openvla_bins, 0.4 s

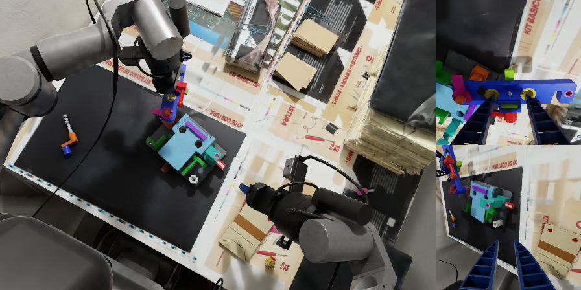R 68 106 788, -44 -19 88, 76 44 48, 24. L -122 -166 904, -1 23 97, 18 -96 23, 48. Camera 971, 0 -22 -98

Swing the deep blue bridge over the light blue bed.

128 128 128 128 128 128 61 128 129 132 128 128 127 46
